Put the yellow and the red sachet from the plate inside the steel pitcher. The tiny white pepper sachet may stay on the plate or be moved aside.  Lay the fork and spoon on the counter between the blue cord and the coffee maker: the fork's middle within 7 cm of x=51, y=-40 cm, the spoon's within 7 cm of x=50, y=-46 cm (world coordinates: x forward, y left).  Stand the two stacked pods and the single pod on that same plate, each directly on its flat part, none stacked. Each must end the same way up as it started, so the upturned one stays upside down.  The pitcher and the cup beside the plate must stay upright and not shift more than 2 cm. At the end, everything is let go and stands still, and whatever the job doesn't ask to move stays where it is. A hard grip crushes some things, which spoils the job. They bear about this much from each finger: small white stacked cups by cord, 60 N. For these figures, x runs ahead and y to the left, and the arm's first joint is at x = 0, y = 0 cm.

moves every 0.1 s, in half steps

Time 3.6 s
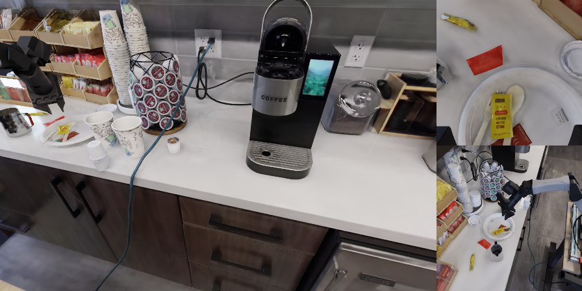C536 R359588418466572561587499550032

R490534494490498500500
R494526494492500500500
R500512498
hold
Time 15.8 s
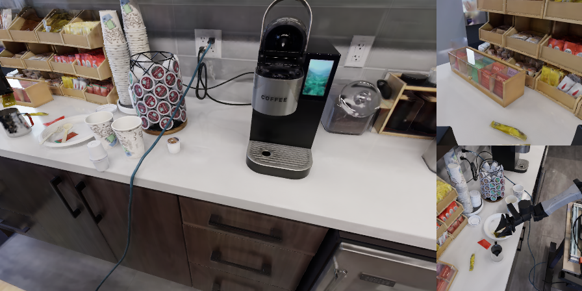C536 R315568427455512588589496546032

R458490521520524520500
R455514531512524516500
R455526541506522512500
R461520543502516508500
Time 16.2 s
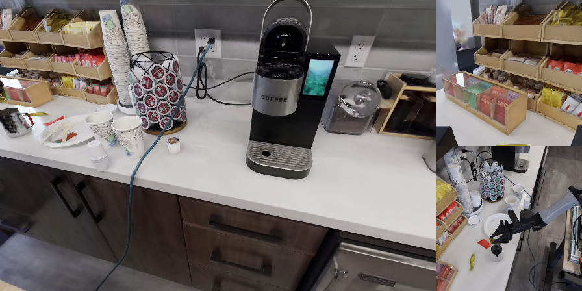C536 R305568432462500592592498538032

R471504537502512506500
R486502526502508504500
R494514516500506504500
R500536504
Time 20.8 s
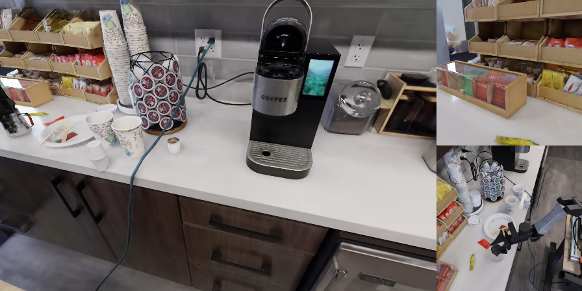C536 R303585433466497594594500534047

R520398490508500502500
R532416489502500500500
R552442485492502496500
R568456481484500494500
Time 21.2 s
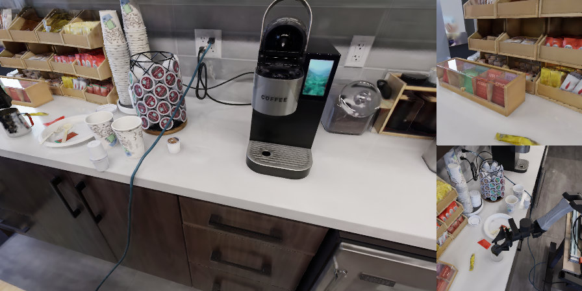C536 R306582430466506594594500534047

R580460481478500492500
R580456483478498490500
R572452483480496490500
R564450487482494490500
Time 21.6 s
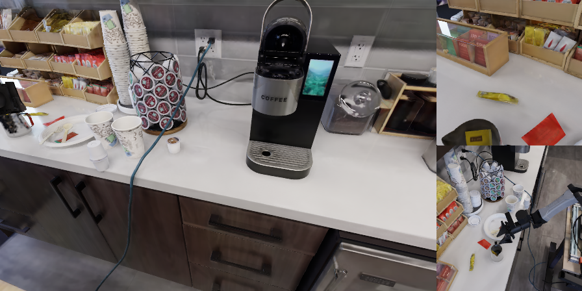C536 R320590424469534589595503532047

R560444495484494488500
R560430503486494488500
R562420509490494488500
R566420513492494488500
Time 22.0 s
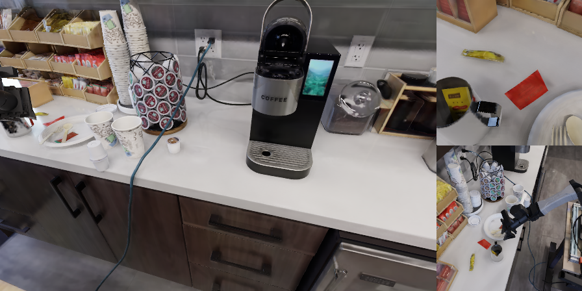C536 R330595419472558577595504531047

R570430513492492488500
R572446511490492488500
R572466509494492490500
R566488511500492492500
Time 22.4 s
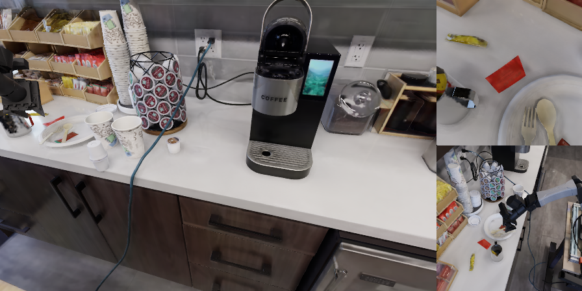C536 R341591417475568569595503531047

R548498509502494494500
R540504507504494496500
R534504505506494498500
R532510501504494500500
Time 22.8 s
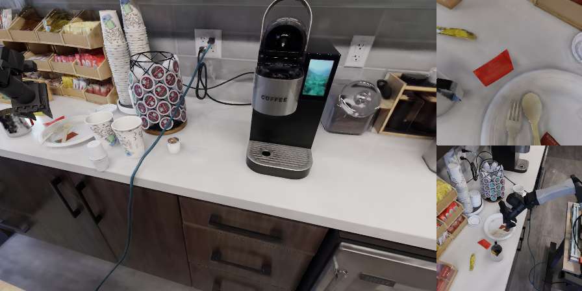C536 R346593417476569568595502532047

R532514497504494500500
R524504500504496500500
R520502500504496500500
R516498502506494500500
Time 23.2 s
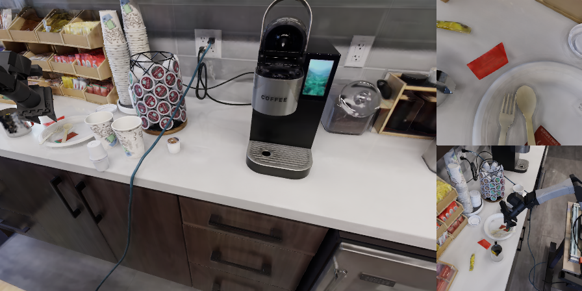C536 R349596416475569568595502532047

R520502500506496500500
R524502498504496498500
R524500498
R520496502506496498500
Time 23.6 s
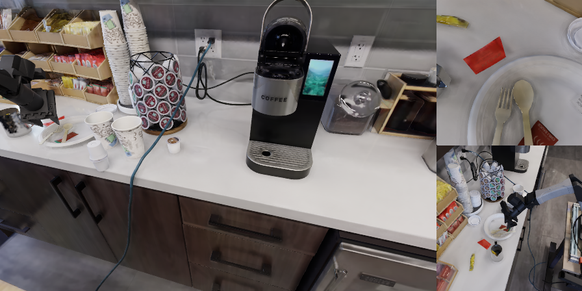C536 R351598415475570567594502533047

R516494504506496500500
R512488504506496500500
R510486506506496500500
R510488506506498500500
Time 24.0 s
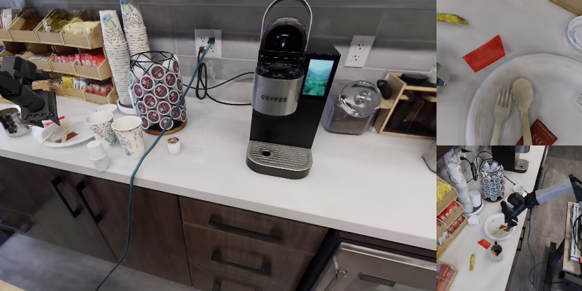C536 R351599414475569567594502533047

R510486506506498500500
R510488504
R506490502
R502490502
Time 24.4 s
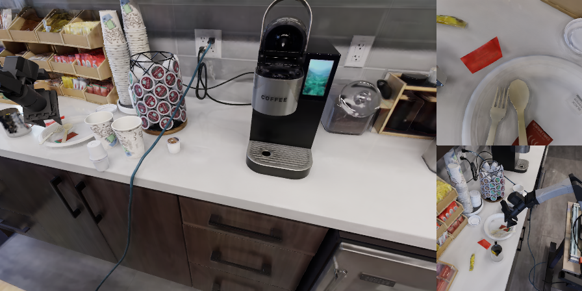C536 R353598415474568568594502534047

R500490502
R500492502
R500492502
R500492502
R500492500
R500492502
R500494500
R500494500
R500494500
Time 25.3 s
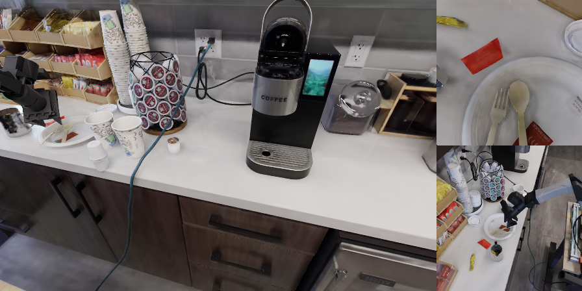C536 R353598415474568568594502534047

R500494500
R500494500
R500494500
R500496500
R500496500
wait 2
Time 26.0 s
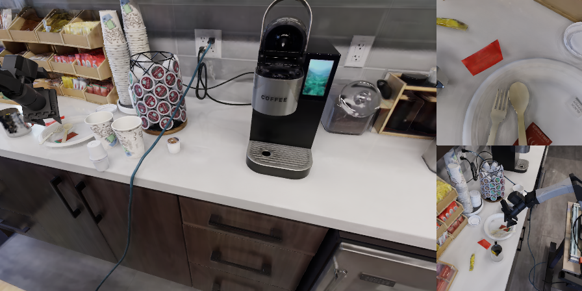C536 R353597415474568569594501534047

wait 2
R500510522508498500495
R497518546518496502495
R497528564522494504490
R495554562516492506490
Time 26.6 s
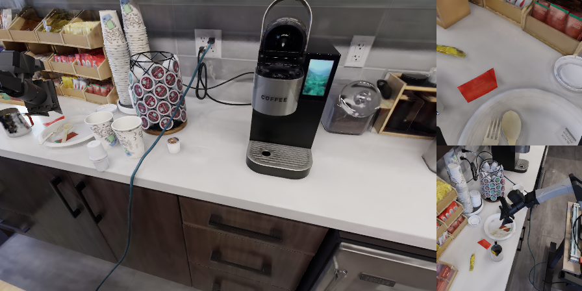C536 R353592424473555579593496535033

R495572538502492506495
R497574528496494504500
R497554530498496502496
R497548528498498502494
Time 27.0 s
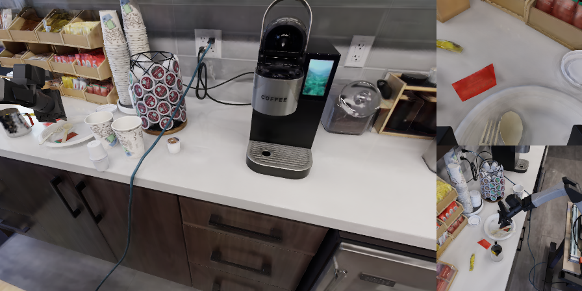C536 R352601427470555578593498537028

R500552520494498502500
R500550514494498502500
R498550512494498502500
R498548510494498502500
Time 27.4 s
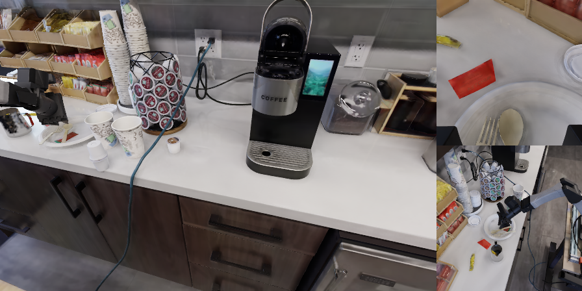C536 R352604427470556577593499537028

R500546510494498502500
R500548510494498502500
R500548510494498502500
R500546510
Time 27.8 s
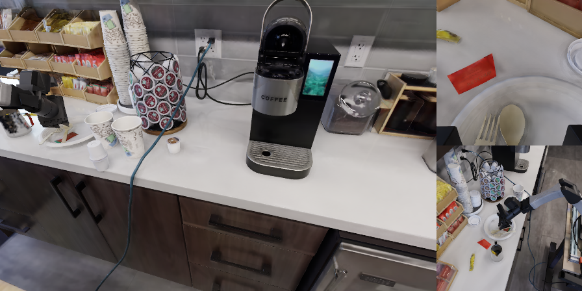C536 R352607426470558576593500537028

R500544510
R500542510494500500500
R500544508494500500500
R500544508494500502500
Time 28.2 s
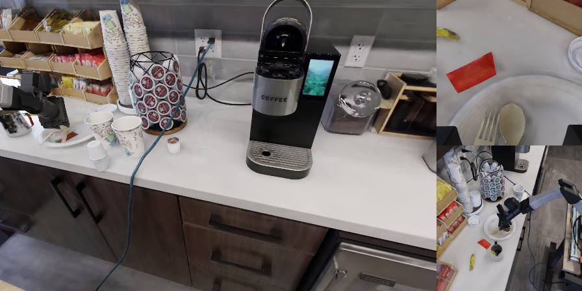C536 R352608426470558576593500537028

R500542508494500502500
R500538510
R500536510
R500536510
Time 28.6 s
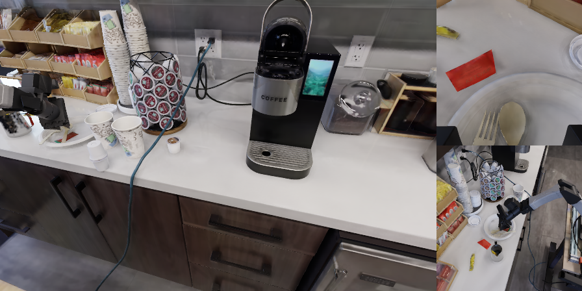C536 R352609427470558575593500537028

R500534510
R500530506
R500518504
R500502504
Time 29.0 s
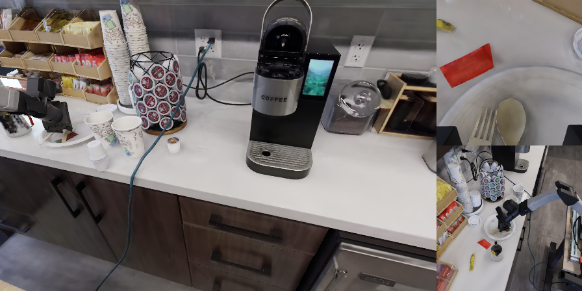C536 R352613427469560574593501538028

hold
hold
hold
R502502498500500500495
R502502498500500500495
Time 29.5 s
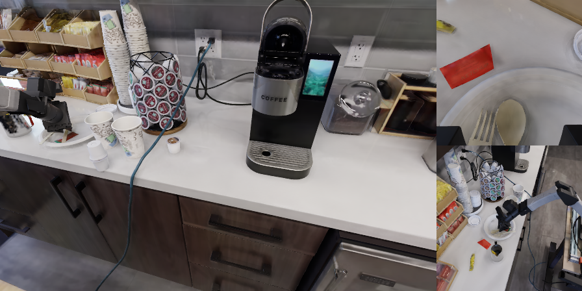C536 R352613428469559574593501538023

R502502500500500500490
R500502500500500500490
R500502498500500500490
R500502498500500500495
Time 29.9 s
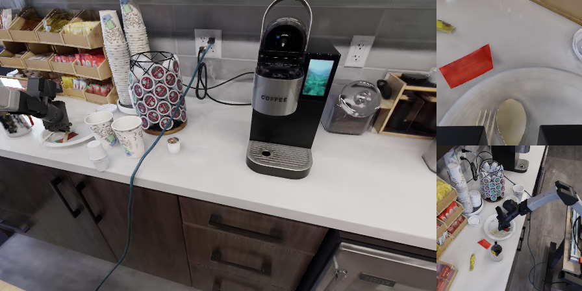C536 R352613428469559574593501538008

R500502498500500500495
R500500498500500500495
R500500498500500500495
R500468504506500498495
R500436508512500498505
R500410512516500498500
R500382514522500498500
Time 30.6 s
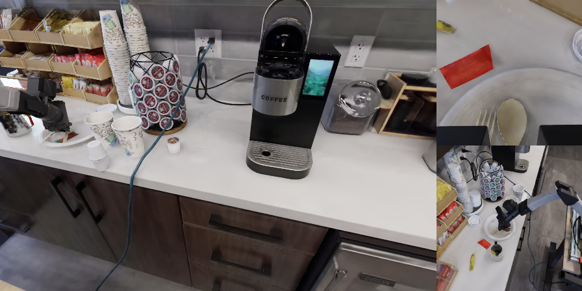C536 R352612428469559575593501538007

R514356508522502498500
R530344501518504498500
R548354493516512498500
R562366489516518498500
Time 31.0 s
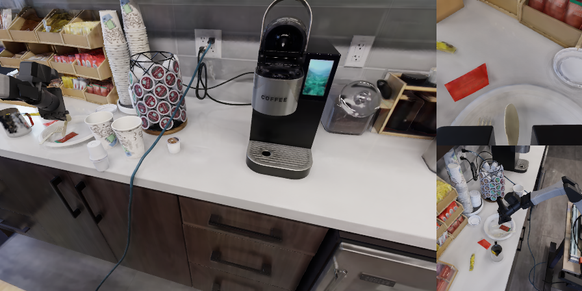C536 R357598427472556578594500535002

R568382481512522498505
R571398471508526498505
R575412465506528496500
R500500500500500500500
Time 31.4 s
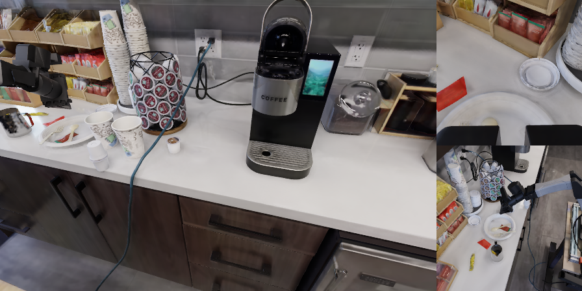C536 R368586425481553582597498524000

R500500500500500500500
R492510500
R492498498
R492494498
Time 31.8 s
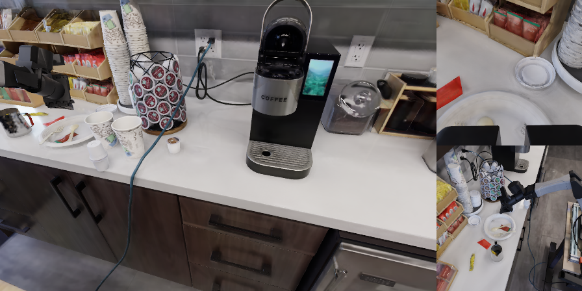C536 R369587425481553582597499524000

R492494498
R484498490496496498529
R476502484494492498529
R468512475486486498520
R461516469482480496500
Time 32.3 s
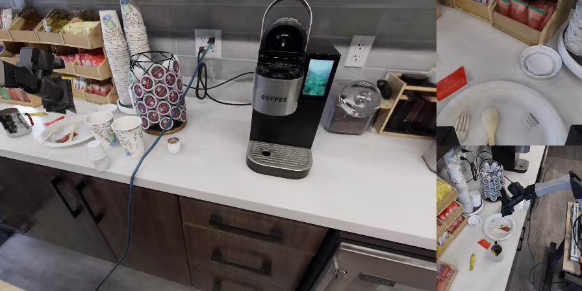C536 R367591421478560577597502526030

R466506479488480494500
R472496493496480492500
R476498496496482492500
R478508492494484494500
